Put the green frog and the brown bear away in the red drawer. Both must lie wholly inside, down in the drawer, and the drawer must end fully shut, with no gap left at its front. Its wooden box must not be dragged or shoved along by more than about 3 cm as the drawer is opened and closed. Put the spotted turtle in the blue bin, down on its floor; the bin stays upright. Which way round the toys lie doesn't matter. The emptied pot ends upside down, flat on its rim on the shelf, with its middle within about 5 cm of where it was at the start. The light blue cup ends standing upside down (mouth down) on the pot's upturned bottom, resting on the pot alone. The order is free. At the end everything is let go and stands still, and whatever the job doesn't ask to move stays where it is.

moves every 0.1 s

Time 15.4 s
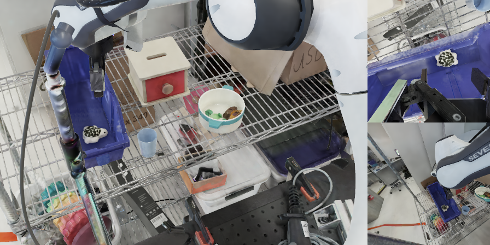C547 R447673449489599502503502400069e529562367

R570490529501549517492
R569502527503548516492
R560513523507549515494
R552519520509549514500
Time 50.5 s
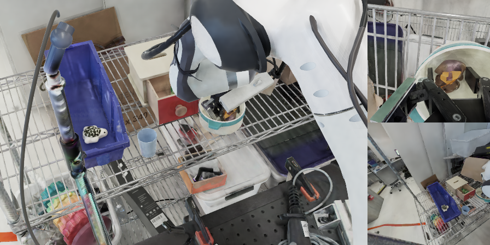C547 R527711459516598510419519445053e524567368

R499500504
R499501502
hold
hold
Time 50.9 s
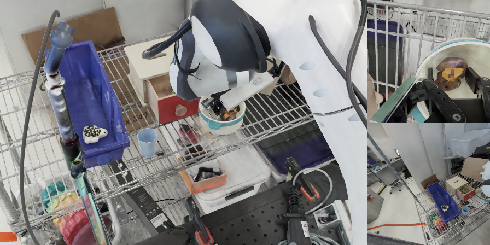C547 R527711460516598511419520444053e525568368

hold
hold
hold
hold
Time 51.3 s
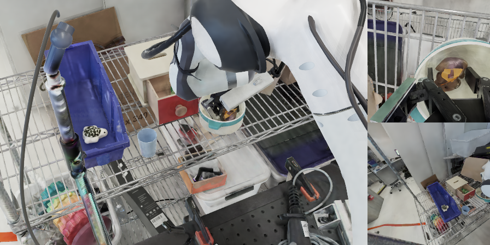C547 R527711460516598510419519444053e525568368

hold
R500499499500500500460
R500499499500500500460
R500499499500500500460
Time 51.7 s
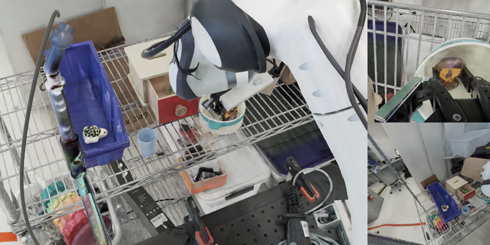C547 R527711460516598510419519445036e525568368

R500499499500500500462
R500499499500500500467
R500499499500500500467
R500499499500500500467
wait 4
R499484493
R498469486
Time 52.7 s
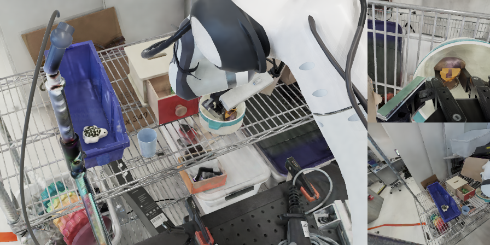C547 R526711460516598510419519444033e525567367

R491446486499501501490
R485427487498502503490
R475416493496504505490
R470413498495506507490
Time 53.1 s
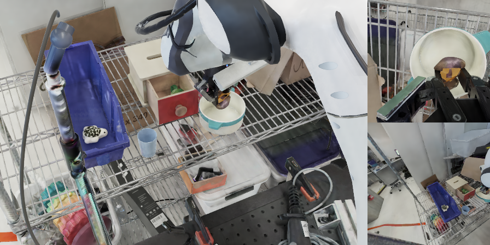C547 R519693459511599507418513445033e527558361

R463419504494508508490
R458427510494510509490
R448457516493511510490
R437486520492512512490
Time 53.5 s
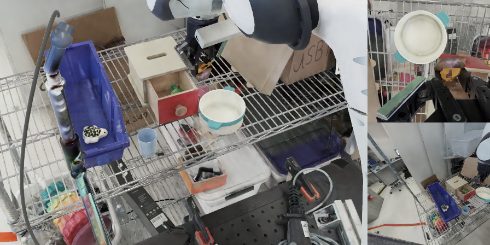C547 R504671460499600500413499450033e532551357

R440516522493512511490
R447536524494511509490
R462542523496509505490
R473539521497507503490
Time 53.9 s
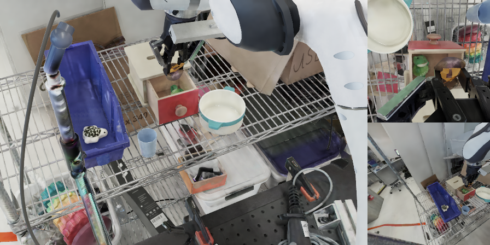C547 R489675463488599495411487456033e529557363

R485526517498506501490
R493514514499505500490
R498506511499504500490
R500502508499504499490
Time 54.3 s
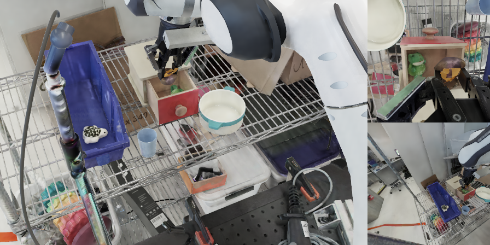C547 R485681465486599494410485458032e528563367

R500502507499504499490
R501504506499504499490
R501505505
R502505504
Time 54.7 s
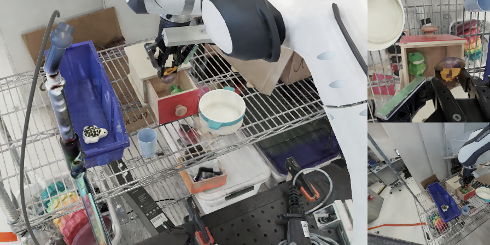C547 R485681467486599493409484461032e528564368

R502503502
hold
hold
R501498499
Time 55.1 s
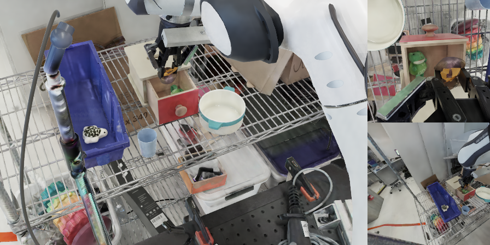C547 R485682467486599493409485462032e528565368

R501499499
R502499499
R501499499
hold
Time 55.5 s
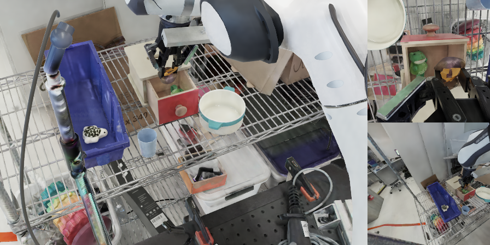C547 R485682467487599493409485462032e528565369

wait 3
R501512499
R501526499
R501540499
R502551501
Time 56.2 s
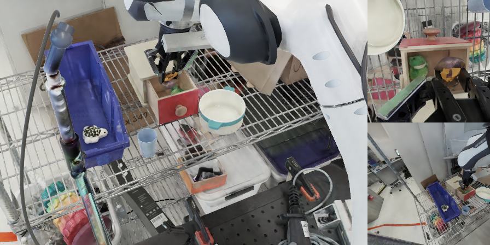C547 R485687466488599492409485462032e527567370

R501550504
R500545506503500502490
R498529508503499502490
R496516508503499503490
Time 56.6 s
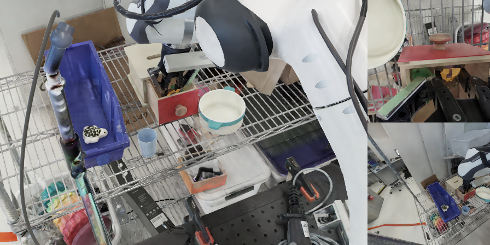C547 R487699465489599492408487462032e526573372

R495506509502499503490
R495502508502499503490
R496502508502499503490
R497504506502499503490
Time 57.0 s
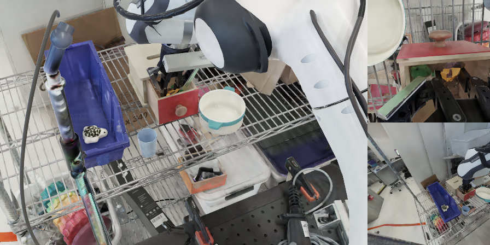C547 R486699466489599492408487462032e526573373

R498505505502499503490
R498504504
R499503502
hold
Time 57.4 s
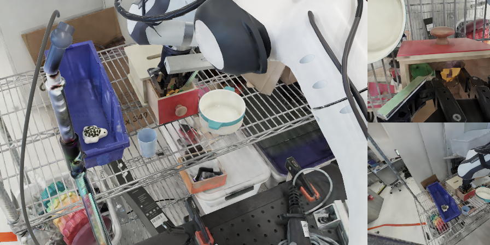C547 R486701467486599494409485461032e526574373

hold
hold
hold
hold
R500499499500500500514
